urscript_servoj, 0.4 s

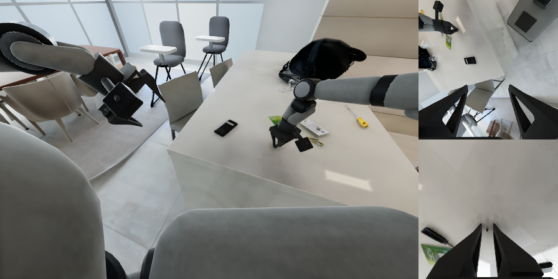R joints -72 45 -77 -80 -84 -67 -11, 471 -237 12, 1 0 -100, -36 93 0, 21. L joints -77 106 -60 -129 5 -42 -53, 360 203 264, 27 -44 -86, -50 70 -51, 79. Torso joints 640. Base. Camera 63 61 459, 71 -1 -71, -2 -100 0
servoj([-1.2613, 0.7898, -1.3378, -1.3907, -1.4673, -1.1693, -0.1862]) # right
rq_move(196) # right
servoj([-1.3388, 1.8431, -1.0530, -2.2459, 0.0925, -0.7244, -0.9299]) # left
rq_move(30) # left
set_torso([0.640])
set_base([0.000, 0.000, 0.0000])

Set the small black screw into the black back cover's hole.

servoj([-1.2639, 0.7840, -1.3382, -1.3842, -1.4680, -1.1681, -0.1781]) # right
rq_move(199) # right
set_base([0.000, 0.000, 0.0005])
